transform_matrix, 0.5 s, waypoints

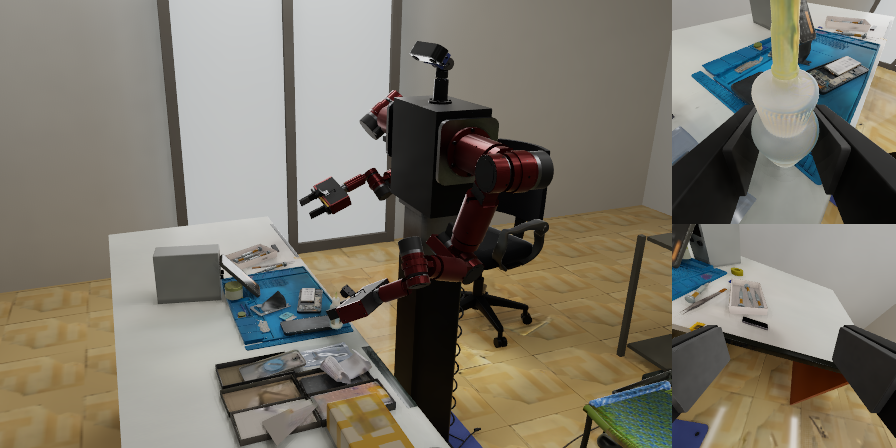R 287 -433 121, 92 1 -39, 12 -95 27, 78. L 436 278 71, 51 -68 -52, -79 -61 2, 33. Camera 953 1673 862, -33 -88 -34, -94 35 0
right matrix: 0.365 0.124 0.923 0.287 0.299 -0.954 0.010 -0.433 0.882 0.272 -0.385 0.121; gripper: 0.078
left matrix: 0.336 -0.790 0.513 0.436 -0.403 -0.613 -0.679 0.278 0.851 0.021 -0.524 0.071; gripper: 0.033

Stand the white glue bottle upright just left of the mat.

left matrix: 0.347 -0.769 0.537 0.414 -0.416 -0.639 -0.646 0.313 0.841 0.000 -0.542 0.069; gripper: 0.000
